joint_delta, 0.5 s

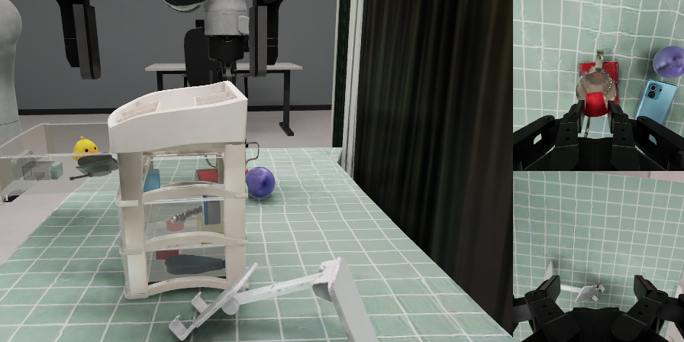R joints -8 -9 -12 -128 -2 119 21, 463 -421 293, 0 0 -100, -99 -10 0, 85. L joints 47 2 -42 -138 3 139 -47, 485 295 155, 0 1 -100, 9 -100 -1, 27. Camera 493 -677 308, 6 96 -29, 100 -6 0

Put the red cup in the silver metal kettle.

R500500500500500500500499 L487590522503605561425473
